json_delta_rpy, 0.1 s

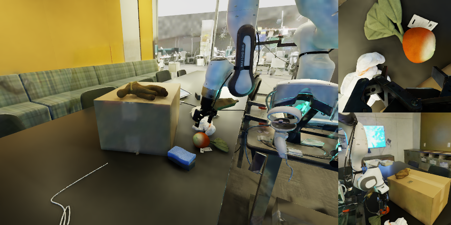R 409 128 104, 15 -5 -99, 44 90 1, 85. Camera 185 887 483, 46 -81 -37, -87 -50 0

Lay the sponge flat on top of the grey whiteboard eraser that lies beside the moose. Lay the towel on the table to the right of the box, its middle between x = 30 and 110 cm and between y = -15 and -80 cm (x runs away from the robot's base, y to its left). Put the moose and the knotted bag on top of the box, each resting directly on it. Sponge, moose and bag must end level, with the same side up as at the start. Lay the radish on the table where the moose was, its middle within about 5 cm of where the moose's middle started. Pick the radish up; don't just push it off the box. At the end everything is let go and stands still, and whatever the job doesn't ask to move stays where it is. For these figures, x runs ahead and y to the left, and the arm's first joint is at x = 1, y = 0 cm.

{"arm": {"position": {"x": 3.0, "y": -11.0, "z": -0.2}, "rotation": {"roll": 0.2, "pitch": 0.1, "yaw": -2.2}}}
